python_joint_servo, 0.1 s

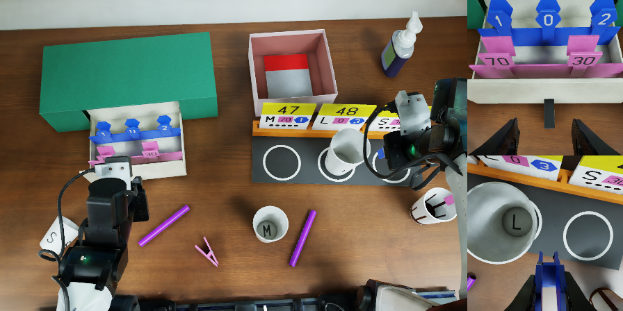R joints -12 79 71 -63 -6 -19, 298 -298 186, 35 4 -94, 15 -99 1, 17. L joints -8 45 25 -23 -9 -6, 263 239 128, 74 6 -67, 8 -100 -1, 36. Camera 26 38 897, 35 -2 -93, -4 -100 1
right.servo_j([-0.218, 1.372, 1.231, -1.101, -0.108, -0.339])
right.gripper.move(0.017)
left.servo_j([-0.137, 0.781, 0.436, -0.402, -0.155, -0.113])
left.gripper.move(0.036)

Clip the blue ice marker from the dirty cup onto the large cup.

right.servo_j([-0.198, 1.426, 1.293, -1.093, -0.137, -0.282])
right.gripper.move(0.011)
left.gripper.move(0.037)
